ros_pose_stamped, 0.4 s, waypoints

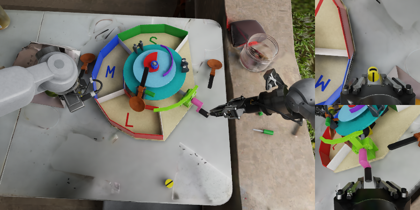R 438 -198 48, 5 75 -66, 71 -49 -51, 22. L 486 267 42, 21 14 -97, -52 86 1, 26. Camera 122 -27 896, 37 1 -93, 4 -100 0
right_pose: {position: {x: 0.4380, y: -0.1984, z: 0.0478}, orientation: {x: -0.844, y: -0.343, z: -0.178, w: 0.372}}
right_gripper: {position: 0.0215}
left_pose: {position: {x: 0.4862, y: 0.2672, z: 0.0424}, orientation: {x: -0.265, y: 0.956, z: 0.039, w: 0.122}}
left_gripper: {position: 0.0259}

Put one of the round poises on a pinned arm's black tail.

right_pose: {position: {x: 0.4377, y: -0.1985, z: 0.0484}, orientation: {x: -0.844, y: -0.342, z: -0.177, w: 0.372}}
right_gripper: {position: 0.0204}
left_pose: {position: {x: 0.4883, y: 0.2653, z: 0.1184}, orientation: {x: -0.266, y: 0.955, z: 0.034, w: 0.128}}
left_gripper: {position: 0.0000}
